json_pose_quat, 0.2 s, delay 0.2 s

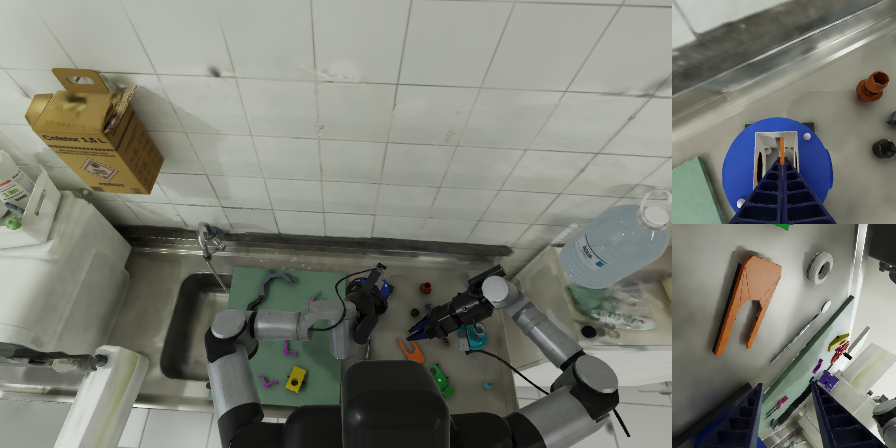R 284 -160 78, -28 72 -63, -65 34 68, 43. L 420 -64 105, 61 -40 -68, -56 -83 -1, 3. Camera 58 50 1170, 48 0 -88, -2 -100 -1
{"right": {"position": [0.284, -0.160, 0.078], "rotation": [0.031, -0.384, 0.817, 0.429], "gripper": 0.043}, "left": {"position": [0.420, -0.064, 0.105], "rotation": [0.110, 0.877, -0.269, 0.382], "gripper": 0.003}}

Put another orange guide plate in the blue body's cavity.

{"right": {"gripper": 0.042}, "left": {"position": [0.417, -0.067, 0.107], "rotation": [0.124, 0.880, -0.263, 0.374], "gripper": 0.000}}
